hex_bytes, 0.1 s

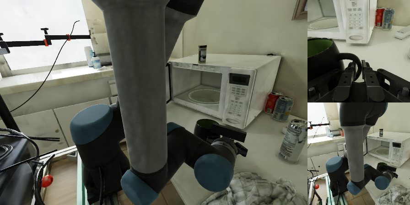R 253 388 442, 52 37 77, 81 6 -58, 11. Camera 469, -4 42 91, 100 9 0

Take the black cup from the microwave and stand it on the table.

800800800800800800FF5
